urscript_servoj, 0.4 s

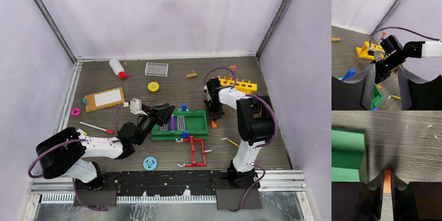R joints 11 103 61 -37 1 4, 305 -243 15, 17 2 -98, 13 -99 0, 11. L joints -59 84 25 74 -22 -34, 252 -20 248, 79 -57 24, -57 -53 63, 39. Camera -171 -29 950, 50 2 -87, -1 -100 -3
servoj([0.1917, 1.8050, 1.0601, -0.6410, 0.0200, 0.0709]) # right
rq_move(222) # right
servoj([-1.0221, 1.4639, 0.4406, 1.2858, -0.3925, -0.5978]) # left
rq_move(142) # left

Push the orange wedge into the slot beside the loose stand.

servoj([0.1890, 1.7168, 1.0473, -0.6618, 0.0114, 0.0770]) # right
rq_move(255) # right
servoj([-0.9949, 1.5112, 0.5133, 1.2583, -0.3708, -0.6057]) # left
rq_move(145) # left
